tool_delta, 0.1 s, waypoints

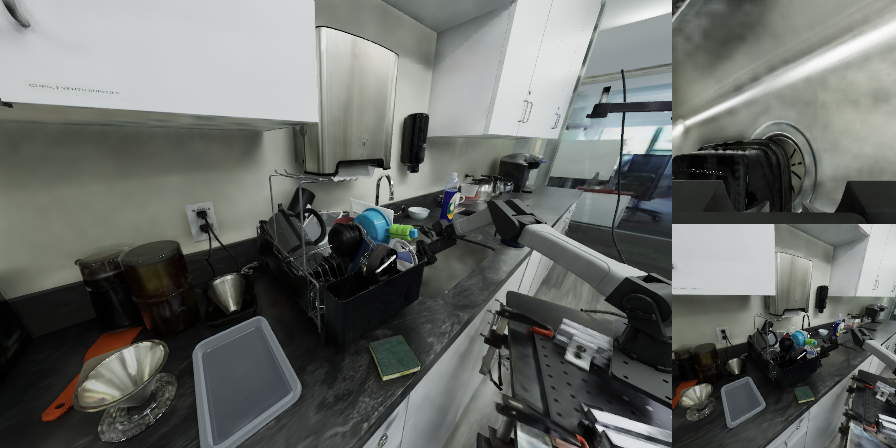R 363 521 832, -70 65 29, 70 56 45, 30. Camera 410, 0 35 94, 100 1 0

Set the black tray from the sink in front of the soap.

R494485512500500501501
